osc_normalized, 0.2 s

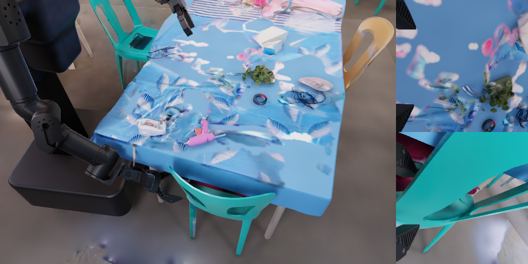R 485 -281 -216, 83 18 -52, -16 -82 -54, 76. L 437 303 142, 47 -17 -87, 11 -96 24, 108. Camera 653 -825 817, -12 63 -76, 99 16 -2

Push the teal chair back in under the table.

[-0.199, -0.055, -0.023, -0.003, 0.004, -0.001, -0.42, 0.000, 0.000, 0.000, 0.000, 0.000, 0.000, -1.00]
